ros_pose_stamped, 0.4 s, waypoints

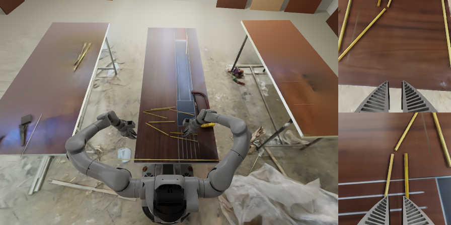R 528 -137 45, 3 37 -93, 100 -7 0, 24. L 482 274 81, 3 -39 -92, -100 -7 0, 25. Camera -179 18 1380, 57 -1 -82, 0 -100 2
right_pose: {position: {x: 0.5277, y: -0.1370, z: 0.0453}, orientation: {x: -0.719, y: -0.670, z: -0.138, w: 0.127}}
right_gripper: {position: 0.0237}
left_pose: {position: {x: 0.4821, y: 0.2736, z: 0.0814}, orientation: {x: 0.718, y: -0.667, z: 0.146, w: 0.136}}
left_gripper: {position: 0.0248}

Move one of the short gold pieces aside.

right_pose: {position: {x: 0.5457, y: -0.1332, z: 0.0372}, orientation: {x: -0.717, y: -0.668, z: -0.145, w: 0.138}}
right_gripper: {position: 0.0258}
left_pose: {position: {x: 0.4977, y: 0.2897, z: 0.0793}, orientation: {x: 0.717, y: -0.668, z: 0.145, w: 0.139}}
left_gripper: {position: 0.0264}
